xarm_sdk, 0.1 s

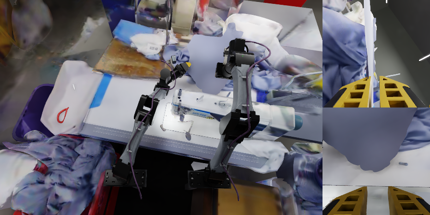R 473 -267 334, 42 -5 -91, -14 -99 -1, 22. L 631 -123 223, 55 -81 21, -40 -3 92, 6. Camera -84 41 1045, 46 0 -89, 2 -100 1
right.set_servo_cartesian([472.8, -267.4, 334.0, -179.6, -24.9, -8.3])
right.set_gripper_position(202)
left.set_servo_cartesian([631.2, -122.9, 223.1, 77.1, -19.7, 38.7])
left.set_gripper_position(51)

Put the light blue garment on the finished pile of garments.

right.set_servo_cartesian([472.9, -267.5, 333.8, -179.6, -24.9, -8.3])
right.set_gripper_position(205)
left.set_servo_cartesian([637.6, -127.7, 229.1, 71.9, -17.0, 43.8])
left.set_gripper_position(0)
